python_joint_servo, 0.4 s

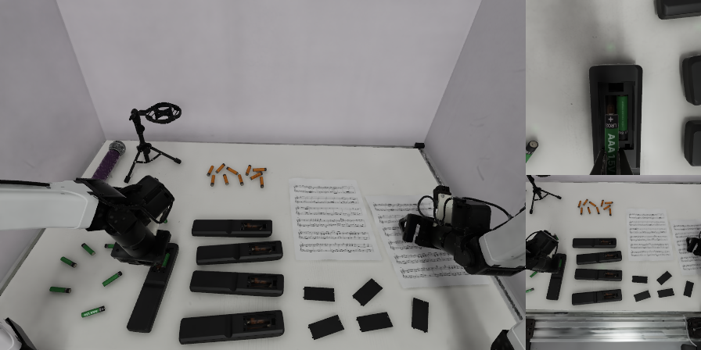R joints -2 98 24 39 -5 8, 378 -401 32, 81 5 -58, 5 99 16, 94. L joints -37 86 49 -38 -7 -31, 246 241 57, 26 -4 -96, -11 -99 1, 9. Camera -176 7 670, 76 0 -65, 1 -100 2
right.servo_j([-0.042, 1.708, 0.410, 0.684, -0.088, 0.144])
right.gripper.move(0.094)
left.servo_j([-0.653, 1.496, 0.847, -0.666, -0.127, -0.532])
left.gripper.move(0.009)

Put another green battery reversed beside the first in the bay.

left.servo_j([-0.649, 1.579, 0.858, -0.632, -0.135, -0.525])
left.gripper.move(0.000)
